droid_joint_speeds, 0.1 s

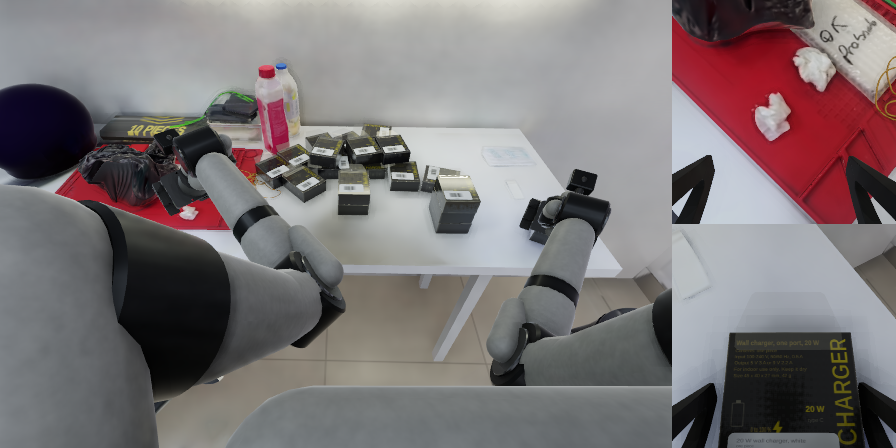R joints -7 -11 36 -98 -20 54 -10, 585 -430 23, 62 -37 -70, -50 -86 1, 90. L joints -19 -29 41 -98 -31 63 4, 605 369 95, 48 44 -76, 67 -75 -1, 84. Torso joints 679. Base. Camera 64 63 562, 70 0 -72, 0 -100 0

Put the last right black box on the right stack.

[0.00, 0.00, 0.00, 0.00, 0.00, 0.00, 0.00, 0.02, 0.00, 0.00, 0.00, 0.00, 0.00, 0.00, 0.00, 0.05, 0.000, 0.000, 0.000, 0.00]
